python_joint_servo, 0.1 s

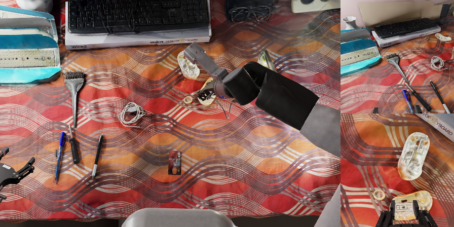R joints 67 40 -89 -91 94 53 -23, 470 -89 47, 27 23 -94, 64 -77 -1, 32. L joints 45 16 -58 -119 -13 25 -69, 257 422 147, 75 -33 -58, -39 -92 2, 70. Camera 126 23 1100, 25 0 -97, -2 -100 0
right.servo_j([1.177, 0.701, -1.561, -1.593, 1.641, 0.926, -0.399])
right.gripper.move(0.032)
left.servo_j([0.781, 0.281, -1.005, -2.073, -0.230, 0.431, -1.211])
left.gripper.move(0.070)

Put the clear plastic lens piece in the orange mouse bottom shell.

right.servo_j([1.209, 0.735, -1.600, -1.585, 1.521, 0.932, -0.242])
right.gripper.move(0.000)
